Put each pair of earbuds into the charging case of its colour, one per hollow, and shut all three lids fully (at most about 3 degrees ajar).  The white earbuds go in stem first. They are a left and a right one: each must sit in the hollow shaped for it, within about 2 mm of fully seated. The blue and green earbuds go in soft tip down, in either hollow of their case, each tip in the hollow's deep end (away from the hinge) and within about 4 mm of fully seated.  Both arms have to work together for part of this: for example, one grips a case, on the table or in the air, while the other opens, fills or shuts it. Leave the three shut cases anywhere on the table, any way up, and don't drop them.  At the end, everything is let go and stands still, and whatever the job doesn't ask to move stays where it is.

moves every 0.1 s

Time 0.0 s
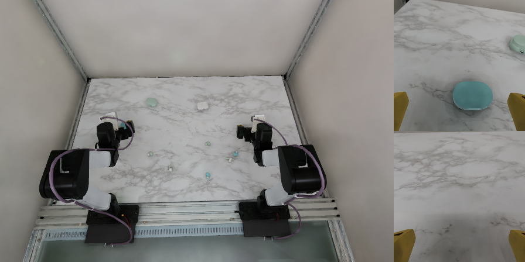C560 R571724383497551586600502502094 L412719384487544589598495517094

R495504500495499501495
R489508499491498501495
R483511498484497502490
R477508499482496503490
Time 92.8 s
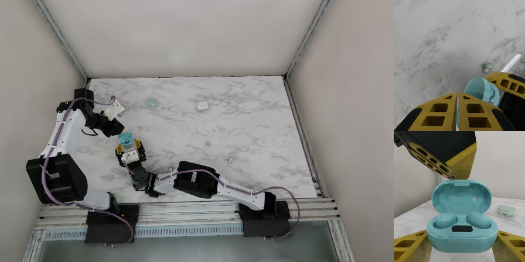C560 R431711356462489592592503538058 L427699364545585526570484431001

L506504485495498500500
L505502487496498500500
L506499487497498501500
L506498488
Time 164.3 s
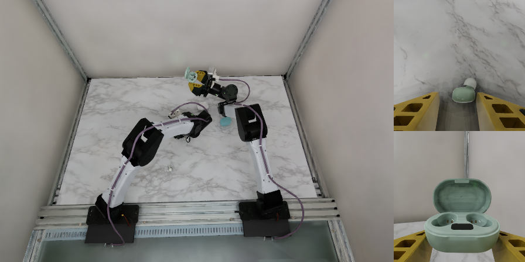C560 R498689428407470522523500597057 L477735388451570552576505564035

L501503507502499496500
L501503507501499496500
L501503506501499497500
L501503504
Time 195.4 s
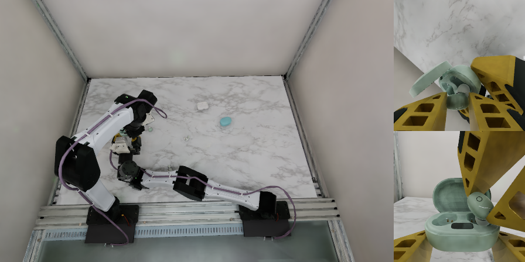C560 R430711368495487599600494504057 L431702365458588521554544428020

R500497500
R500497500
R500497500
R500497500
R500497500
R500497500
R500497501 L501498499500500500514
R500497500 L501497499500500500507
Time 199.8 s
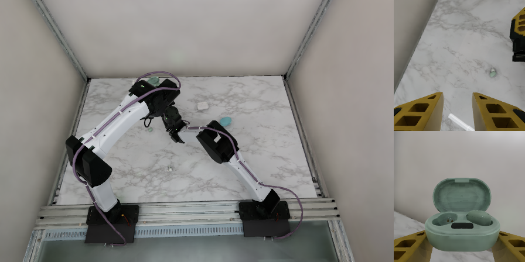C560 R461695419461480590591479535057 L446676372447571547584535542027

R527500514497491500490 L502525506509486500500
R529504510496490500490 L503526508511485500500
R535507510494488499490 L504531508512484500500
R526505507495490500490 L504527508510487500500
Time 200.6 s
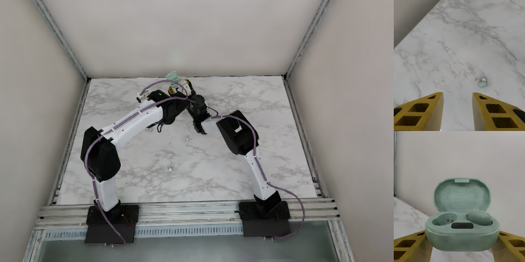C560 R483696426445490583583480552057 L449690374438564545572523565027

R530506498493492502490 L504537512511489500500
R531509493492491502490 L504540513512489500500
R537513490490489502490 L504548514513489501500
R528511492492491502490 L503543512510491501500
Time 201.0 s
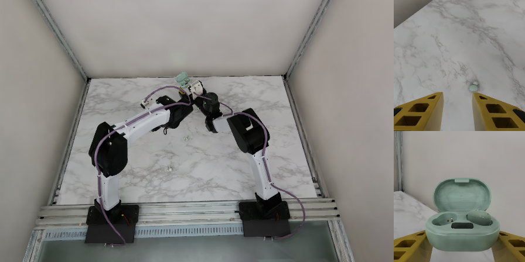C560 R495696425439495579578484560057 L451701378435561545566516574027

R517508497495495502490 L502544511510492501500
R503507497497497502490 L501543510511492500500
R496509496497498501490 L500548510512491501500
R496509496497499501490 L499544508509492502500
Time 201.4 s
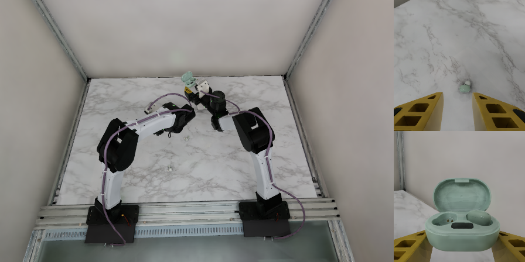C560 R499696426437495577577485562057 L452710380433558546561509578027

R497509497497500501490 L497540506507494502500
R498508498497500501490 L496533504506496502500
R498507499 L494531503505497502500
R500505500 L493530502504497503500
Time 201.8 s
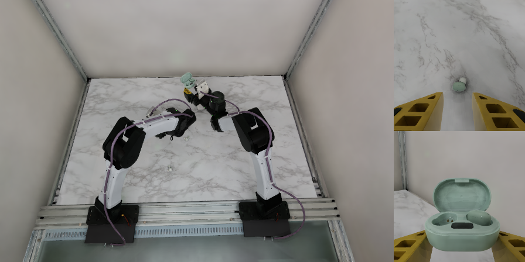C560 R498697425436496577576487563057 L452720381432556547558503581027

R501505501 L493528502503497503500
R501505501 L492525501502497503500
R501504501 L492522500501497504500
R501504501 L491521499501498504500
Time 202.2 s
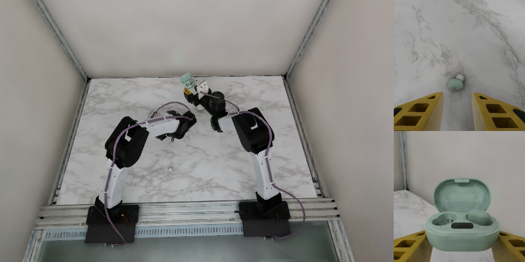C560 R498697425436496577576488563057 L453724382432555548558500582027

R501504501 L491522499500498504500
R501503501 L491522499500498504500
R500503501 L492520499500498504500
R500503501 L491517498499498505500
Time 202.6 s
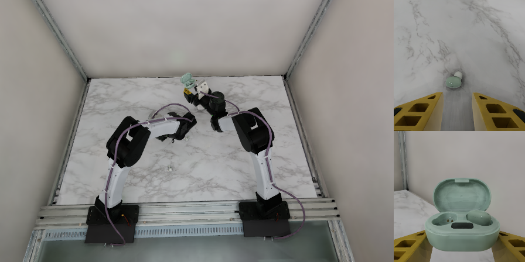C560 R498697425436496577576488563057 L453726383432555548557499582027

R500503501 L490515497499498505500
R501503501 L490513497499498505500
R500503501 L490513497499498505500
R500503501 L490513497499498505500
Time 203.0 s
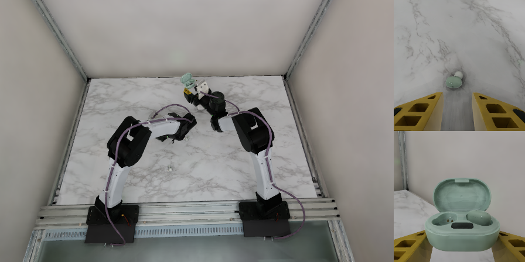C560 R498697425436496577576488563057 L453727383432555548557499582027

R500503501 L491511497498498504500
R500503500 L493506499499498503500
R500503500 L496501500
R500502500 L497499500
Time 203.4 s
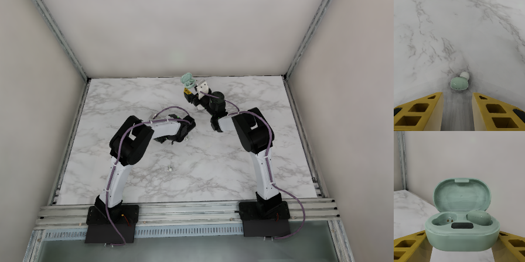C560 R498697425436496577577488563057 L451730382429553547556501583027

R500503500
R500502500
R500502500
R500502500
R500502500
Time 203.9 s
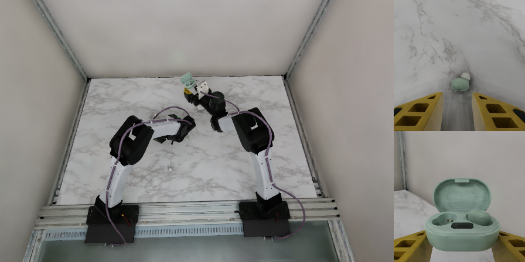C560 R498697425436496577577488563057 L450730382429553546556502583027

R500502500
R500502500
R500502500
R500502500 L502499501
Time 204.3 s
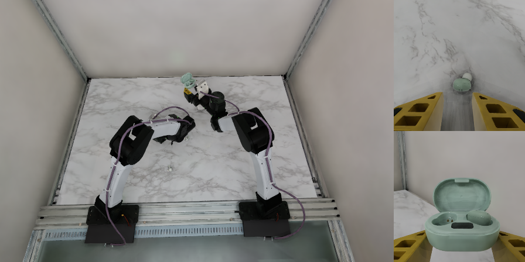C560 R498697425436496577577488563057 L450730382428552546556503583027

R500502500 L498503504500501499507
R500502500 L496507507500501499507
R500502500 L494510509
L495511508
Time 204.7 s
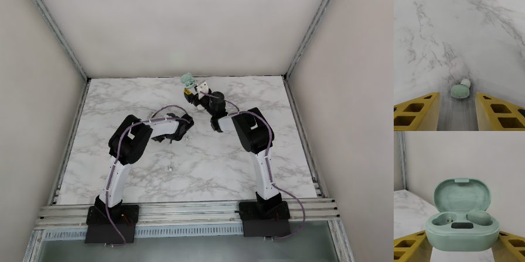C560 R498697425436496577577488563057 L448731383428553546555502584033

L497511504
L498511503
L498512503
L497513504
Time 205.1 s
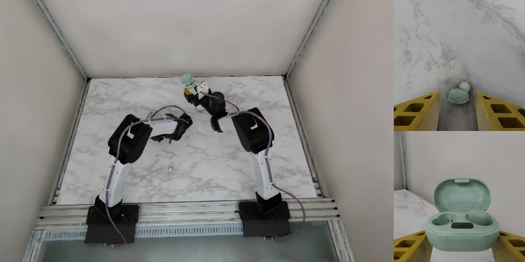C560 R498698425436496577577488563057 L447732384429553546555502584033

L496513504
L497511503
L499508502
L501506501
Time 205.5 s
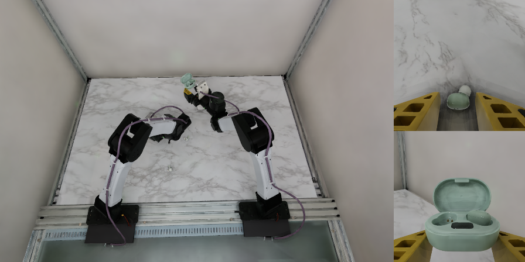C560 R498698425436496577577488563057 L446734385428553545555502584033

L501505500
L501505500
L501505499
L501504500
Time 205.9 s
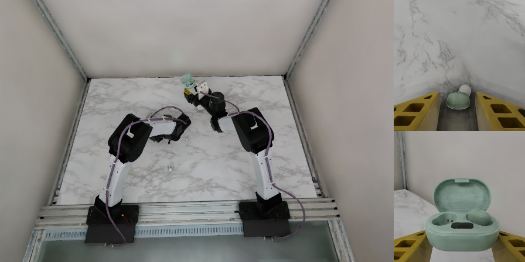C560 R498698425436496577577488563057 L446735385429553546555502583033

L501503500
hold
hold
hold
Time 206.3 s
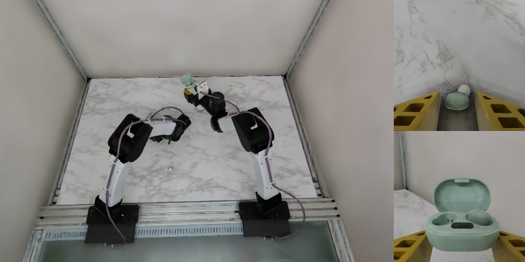C560 R498698425436496577577488563057 L446735386429553547556502583033

hold
L500501499500501500495
L500501499500500500495
L500501499500500499490
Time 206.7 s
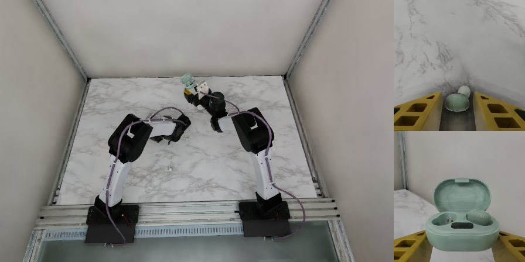C560 R498698425436496577577488563057 L446735386429552547556502583027

L501501499499500499490
L501501499499500499490
L501501499499500499490
L501501499499500499490
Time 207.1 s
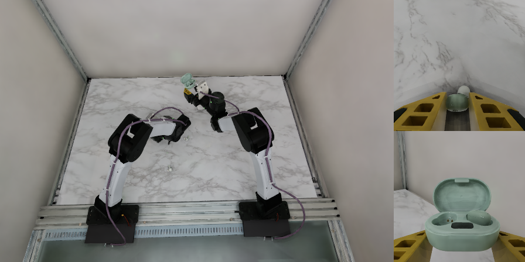C560 R498698425436496577577488563057 L446735386429551548556502583020

L501501499499500499495
L501501499499500499495
L501501499499500499495
L500501499499500499505
L501486499
L501471499
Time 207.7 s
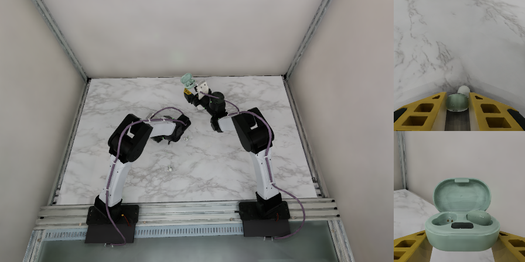C560 R498698425436496577577488563057 L446735385429552547556502583020

L501471499
L500458500497501500500
L499444502497502500500
L498433502497503501500
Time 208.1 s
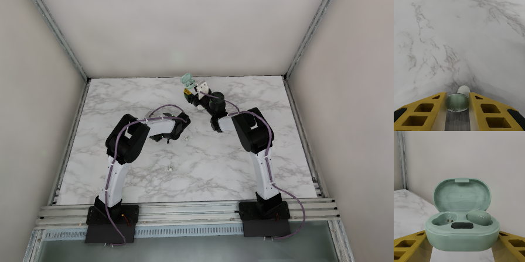C560 R498698425436496577577488563057 L446730384429555544557508582020

L498441502499503501500
L493443497496504503500
L490445493493504504500
L488440491491505504500
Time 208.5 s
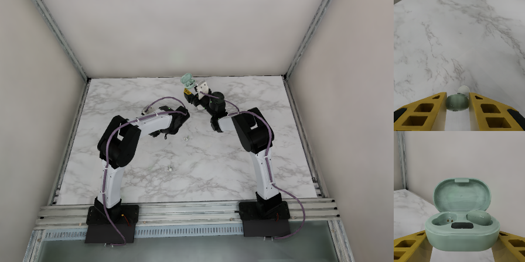C560 R498698425436496577577488563057 L445718382430557543560515578020

L490445495494503502500
L487444493494504503500
L484445489491505503500
L482441485489507504500
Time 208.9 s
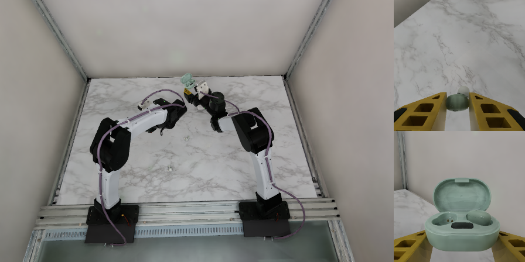C560 R498698425436496577577488563057 L443707380431561540563524573020

L486448489493505503500
R495495490502501500490 L485447489492507502500
R490489480503503500490 L482448488488509503500
R489485477504504500490 L482450488488509502500
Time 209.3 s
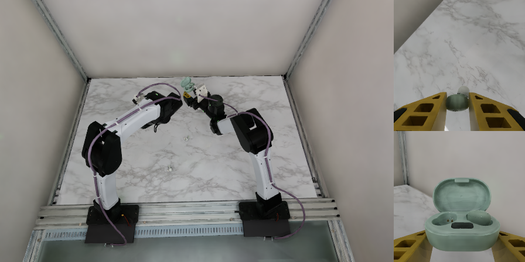C560 R496703421436501577577489563057 L440696377433564537568533565020

R486468471508506501490 L482450490490509502500
R489450469513508502490 L484454491490510501500
R491437467516510503490 L485457492489511501500
R495438477516509504490 L487464494492509501500
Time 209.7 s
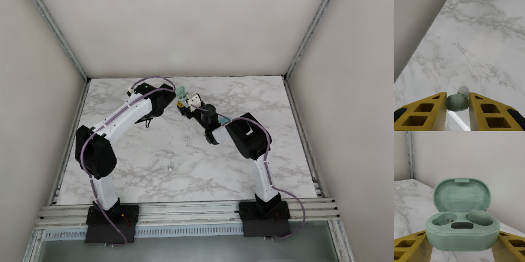C560 R490702410439502579578485561057 L437688375436569534573541554020

R491444479515511505490 L488465496493510500500
R488453479514513504490 L488466497494511500500
R482460474513514504490 L488463499494513499500
R486461479511511504490 L489466499497510499500
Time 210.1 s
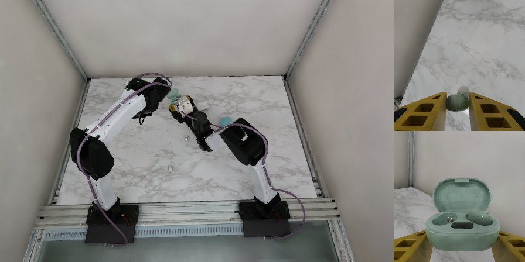C560 R481697401444495583582481554057 L434683375440573533578546541020

R487464483511512505490 L490467500497511499500
R486470486510514505490 L491469501496512499500
R480473485509516505490 L490468503495513499500
R481476489508512505490 L491470502498511498500
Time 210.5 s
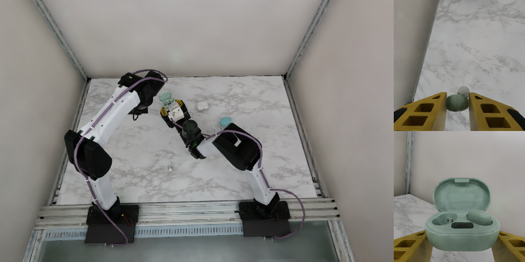C560 R474694393451489587586479546057 L433679377444576533583549528020

R477484490506511504490 L491472501498511499500
R478489492505512504490 L491475500496512500500
R473492492505514504490 L490473501496513500500
R479491493504511503490 L491474501499511499500
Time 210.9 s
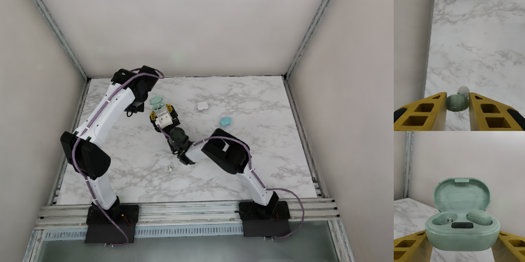C560 R464695388458486590590479538057 L431677377448579532585551514020

R476493491503510503490 L490479499498511500500
R476494493502510504490 L490481499497511500500
R469497493502511504490 L489481499496512500500
R476499494501508502490 L490481499499510500500
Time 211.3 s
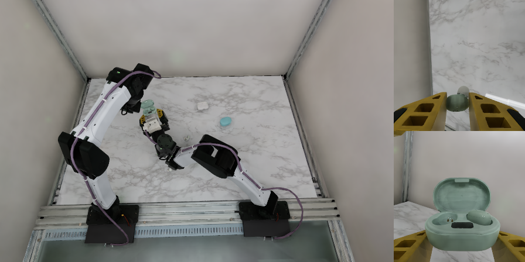C560 R454696384465483592593481532057 L428678377450582529585552499020

R474504493500507501490 L490482498498510500500
R472506495500508500490 L490485497497510500500
R466509496499509500490 L488488497496511500500
R473510495498507498490 L490487497498508500500
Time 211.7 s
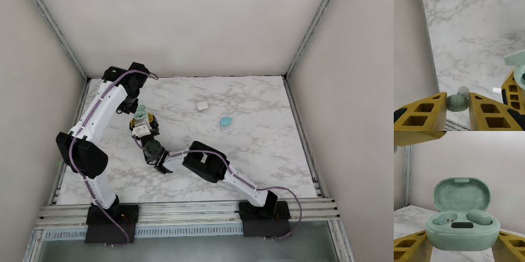C560 R445699381471481594595484526057 L426679377452584526584552486020

R472514493497506497490 L490491494496508501500
R470515494497506497490 L490496492495508501500
R464518495497507497490 L487500490492509501500
R472517495497505495490 L488498492495507501500
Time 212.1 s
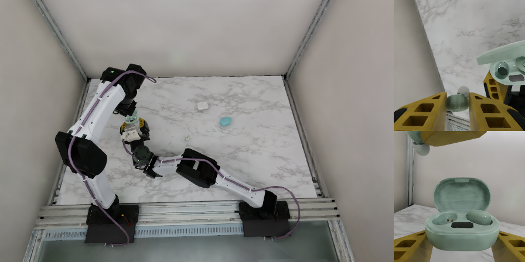C560 R436702378476481595597488522057 L424681376453586522582551475020

R473522490496505494490 L489498492495507500500
R474524488496506494490 L489501490494508501500
R470525486496507496490 L488504489492508501500
R477523488497505494490 L490499492496506500500
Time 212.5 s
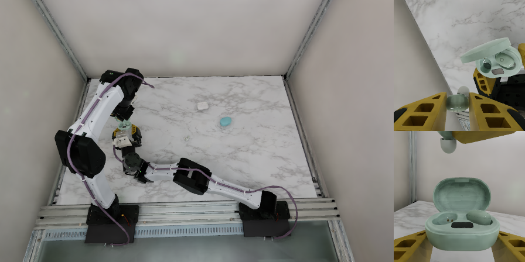C560 R427709373480483597598490518057 L421687372453587513579548461020

R487517493497503492490 L489503492494507499500
R496509500497503491490 L489508490492508499500
R499499504498502494490 L489508491493508499500
R498496504499502496490 L493507495496507499500
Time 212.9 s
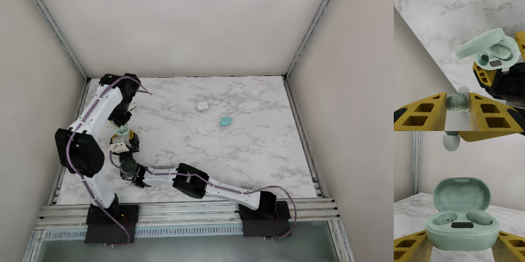C560 R424714370481486597598486517057 L418692369453588504576542450020

R498495504500501497490 L497506500500505498500
R498494504500501497490 L498505502502504498500
R499498503500500497490 L498503503503502498500
R499501502499500497490 L498501504504502499500
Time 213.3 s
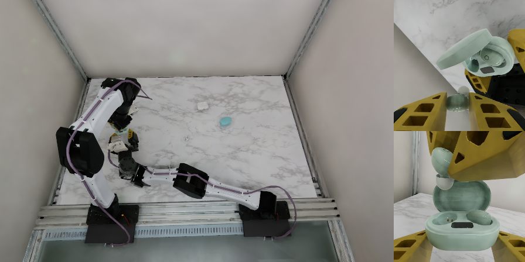C560 R424712370481486597597484517057 L417698367454589500573538444020

R500501502 L498500504504501499500
L498500504504501499500
R501498502 L498500504504501499500
R501497501 L497501503503501499500
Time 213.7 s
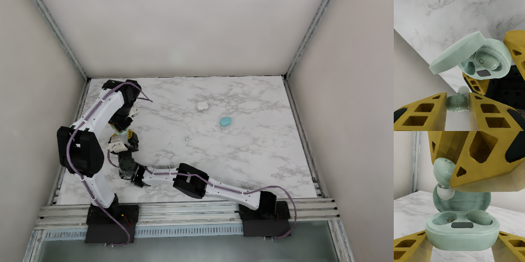C560 R424713371481487597597482517057 L417700367454589500572537442020

R501497501 L497499503504500499500
R500497501 L498496504504500499500
R500497500 L498493505505499499500
R500497500 L498493505505499499500
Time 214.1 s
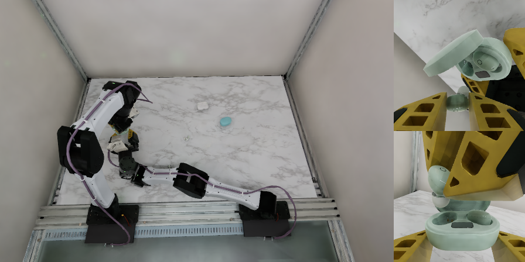C560 R424713371481487597597482516057 L417701367454589499572536441020

R500497500 L498492505505499499500
R500496500 L498492504505499499500
R500494500 L499493504504499499500
R500493500 L500493503504500499500
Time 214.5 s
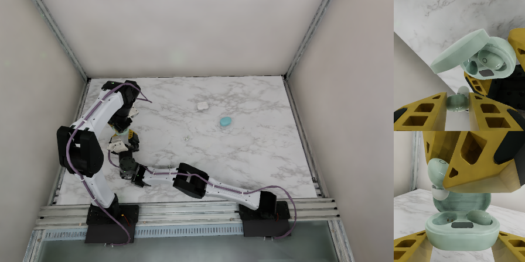C560 R424714371481488597597481517057 L416701367455589500573537442020

R500493500 L500493502504500499500
R499492500 L500493502503500500500
R499492500 L500496501
R499492500
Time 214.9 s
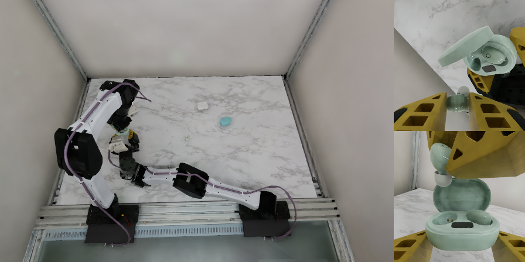C560 R424714371481488597597481517057 L417700368455589503573538443020

R500492500
R499492500
R499493500
R499493500
R500493500
R499494500 L500504501
R499494500 L500507501500501500500
R500497500 L501512501501502501500
L501516501
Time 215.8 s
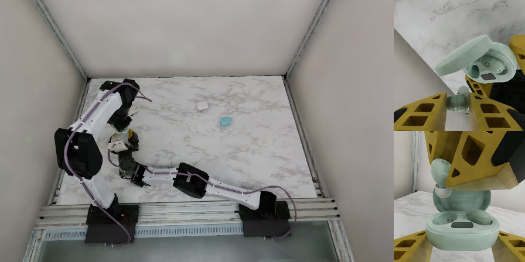C560 R424713371481487597597483517057 L417701368456590504573539443020

L500515499
L500512500
L500511500
L500512499500502501500
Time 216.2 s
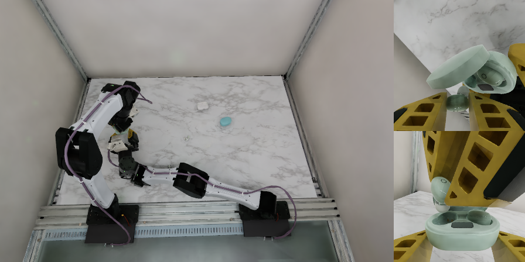C560 R424713371481487597597483517057 L417703369456590505573539444020

L500514498
L500514499
L501512499
L501509500
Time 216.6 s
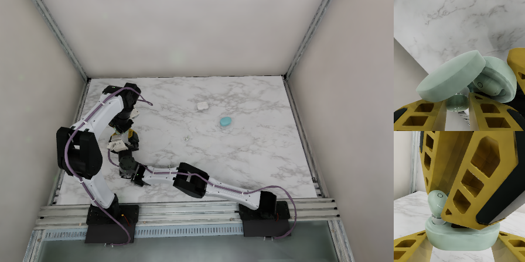C560 R424713371481487597597483516057 L417705369456590505573539443020

R499501498 L501508499
R499501498 L500508498
R499501498 L500508498
R499501498 L500508498
L500507498
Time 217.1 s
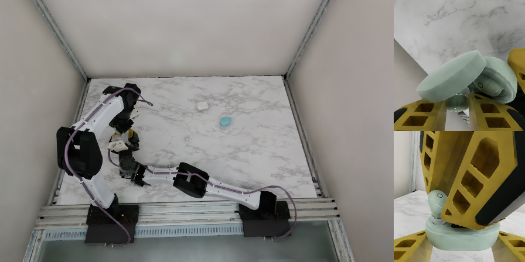C560 R424713372481487597597482516057 L417706369456589505572539443020

L500506498
R500498500 L500504498
R500497500 L501503498
R501496500 L501502498
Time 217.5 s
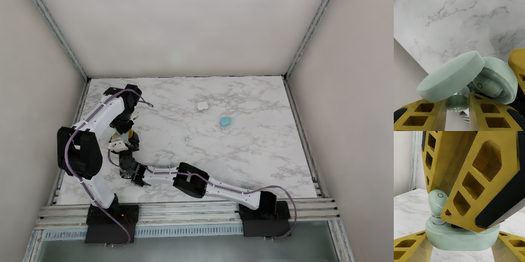C560 R424714372481488597597481516057 L417707369454589506571540443020

R500496500 L501502498
R500496500 L501502498
R500496500 L501502498
R500496500 L501502498
R500496500 L501502498
R500496500 L501502498
R500496500 L501502498
R500496500 L501501498
R500496500 L501501497499500500514
R500496500 L501500497499500500507
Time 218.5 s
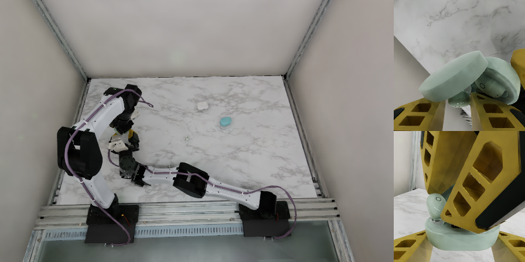C560 R424714372481488598597481516057 L416706369453588507571542443026

R500496500 L501500497
R499496499 L503502495
R500497499 L500493495
R500498500 L499484495498500498500
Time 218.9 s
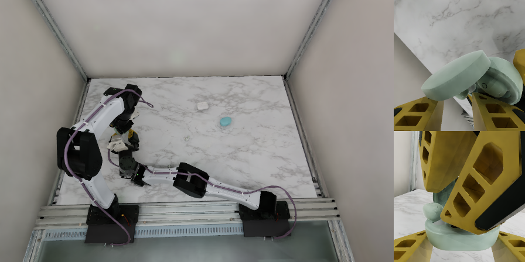C560 R424713371482488598597481516057 L416706369453588508570543443026

R500498500 L497470493499497496500
L495456492500494494500
R499505500 L496462492500495494500
R499513500499500494490 L496465491503490490500
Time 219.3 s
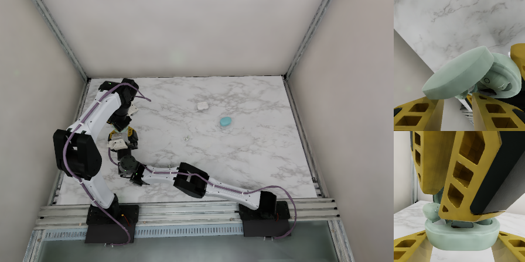C560 R424707371482483597598491517057 L417699368458590505573537443026

R498521501497501491490 L496467489506485488500
R499522501497501490490 L498464490510480485500
R499522501497501490490 L499463491513478483500
R499522501497501490490 L502467490513477482500
